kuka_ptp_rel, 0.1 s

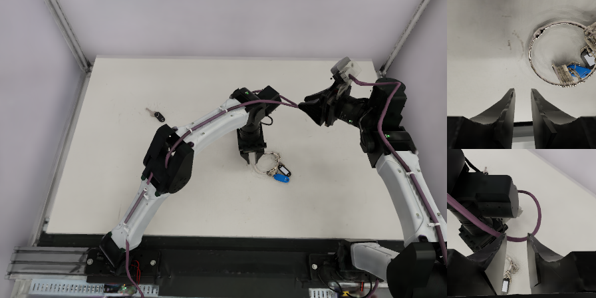R joints 2 68 58 -7 -48 -11, 343 -171 305, 62 76 -19, 77 -63 -1, 20. L joints -46 136 124 -69 1 -51, 307 -52 70, 5 -9 -99, 9 -99 9, 18. Camera -171 21 956, 50 1 -87, 2 -100 0

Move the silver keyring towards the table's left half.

R: GRIP(18.9)
L: PTP_REL {A1 0.03, A2 0.05, A3 -1.16, A4 0.96, A5 0.20, A6 -1.84}
L: GRIP(18.0)
